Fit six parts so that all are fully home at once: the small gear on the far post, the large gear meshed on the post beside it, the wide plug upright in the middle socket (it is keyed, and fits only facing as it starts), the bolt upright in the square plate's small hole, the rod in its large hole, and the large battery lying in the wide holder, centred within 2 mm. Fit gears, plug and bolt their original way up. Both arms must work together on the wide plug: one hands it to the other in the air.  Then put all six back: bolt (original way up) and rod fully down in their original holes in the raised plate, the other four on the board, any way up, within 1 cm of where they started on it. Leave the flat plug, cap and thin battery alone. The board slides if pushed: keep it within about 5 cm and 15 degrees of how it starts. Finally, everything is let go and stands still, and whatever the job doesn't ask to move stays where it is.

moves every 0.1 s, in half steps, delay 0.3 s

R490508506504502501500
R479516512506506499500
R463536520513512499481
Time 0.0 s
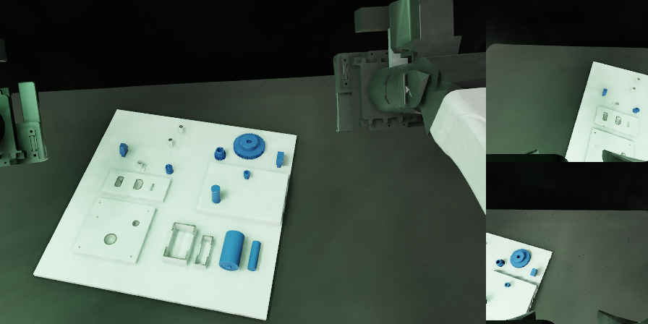C552 R548629370489570571599502513074 L424629355490569572599500514074

R449560523515518499481
R460570522511522498493
R465570529513526499496
R467566537518530500489
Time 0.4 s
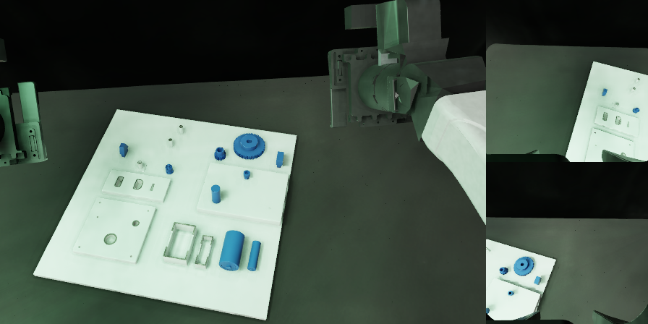C552 R543629373489565575599501513054 L424629355490569572599500514074

R462578540519530498500
R460592538515530497505
R460594538515530497500
R463586537517530498500
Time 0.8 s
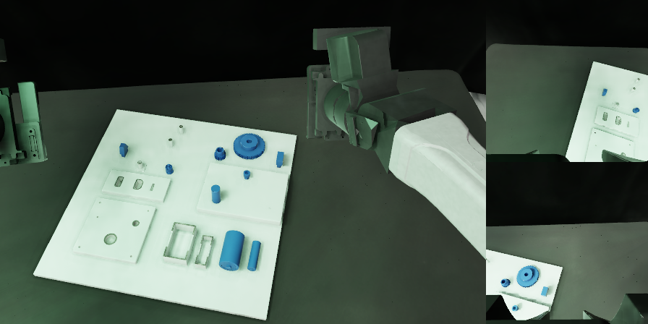C552 R535636376495558581600501506044 L424629355490569572599500514074

R465586535519528498500
R472586531519526498500
R480582524515524499500
R491566514511520498500
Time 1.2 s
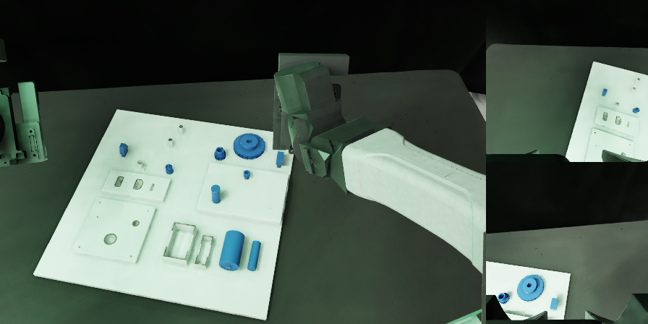C552 R526647381503551586600499497045 L424629355490569572599500514074

R498558510508516500500
R501558504504514499500
R504568499501510496500
R504572493495508495500
